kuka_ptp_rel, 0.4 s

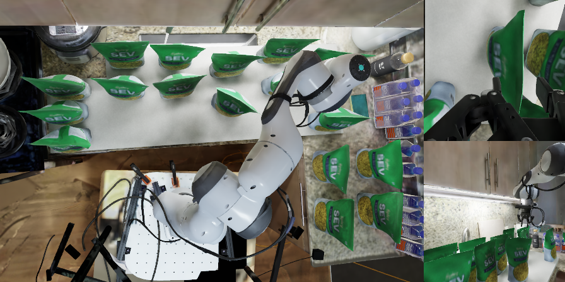R joints -26 7 -17 -101 8 112 32, 477 -396 338, 11 1 -99, 97 23 11, 45. Camera 225 128 1520, 3 -17 -99, 0 -99 17

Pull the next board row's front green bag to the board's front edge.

PTP_REL {A1 -0.25, A2 1.88, A3 0.51, A4 -1.96, A5 0.70, A6 3.82, A7 -0.65}
GRIP(45.7)
